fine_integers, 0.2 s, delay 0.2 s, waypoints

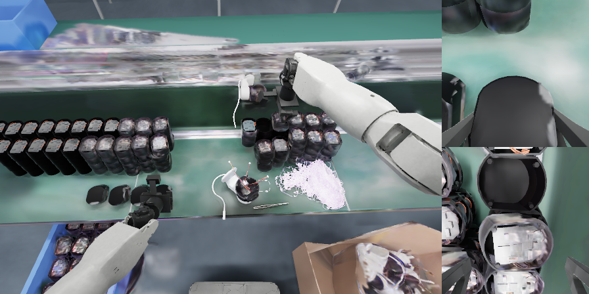R 755 -177 170, 1 1 -100, 100 6 1, 89. L 463 297 24, 68 2 -74, 3 -100 0, 62. Base. Head 0 58. Camera 160 60 834, 54 1 -84, 0 -100 -1
75497,-17688,16986,21574,22822,134,8883,46287,29693,2355,-29192,-385,-11356,6242,0,0,0,0,10111

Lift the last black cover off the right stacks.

75848,-18096,15750,21610,22829,160,8958,46220,29722,2195,-29287,-322,-11120,7610,0,0,0,1,10112
